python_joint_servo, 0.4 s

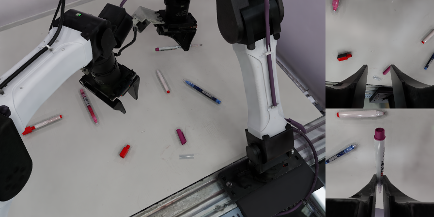R joints -1 127 107 -81 -13 -82, 380 -306 75, -18 22 -96, 97 -14 -21, 9. L joints -52 133 121 -71 -2 -77, 273 -89 97, 11 -9 -99, 42 -90 13, 38. Camera -110 6 718, 45 -23 -86, -46 -89 0
right.servo_j([-0.010, 2.215, 1.866, -1.412, -0.222, -1.433])
right.gripper.move(0.009)
left.servo_j([-0.909, 2.319, 2.116, -1.235, -0.033, -1.345])
left.gripper.move(0.038)

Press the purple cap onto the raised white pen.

right.servo_j([-0.009, 2.215, 1.866, -1.412, -0.222, -1.433])
right.gripper.move(0.000)
left.servo_j([-1.041, 2.446, 2.239, -1.268, -0.058, -1.224])
